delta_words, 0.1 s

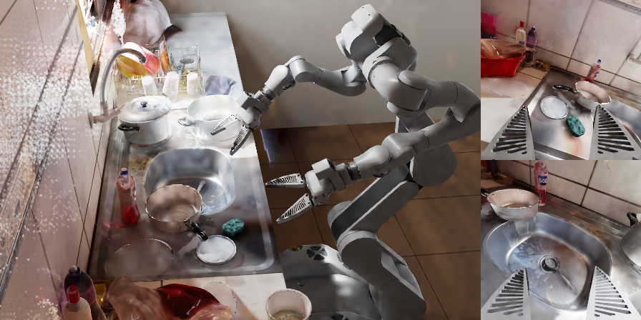R -67 1142 1785, -68 65 -33, -56 -18 81, 116. L 102 1064 1327, -92 38 -10, -24 -32 92, 119. Camera 1241, 0 56 83, 100 0 0

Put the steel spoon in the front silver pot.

R left 54 down 33 near 12 tipaway 10 ccw 13 tipright 6 close 16
